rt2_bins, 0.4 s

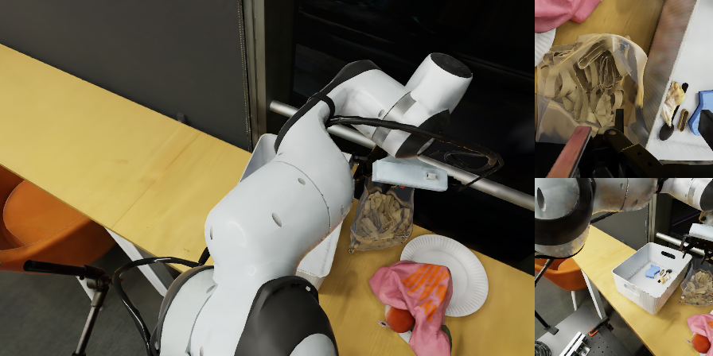R 736 -30 249, -6 13 -99, -34 93 14, 71. Camera 231 -3 918, 53 24 -81, 41 -91 -1

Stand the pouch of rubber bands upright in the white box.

0 128 128 127 128 128 128 50
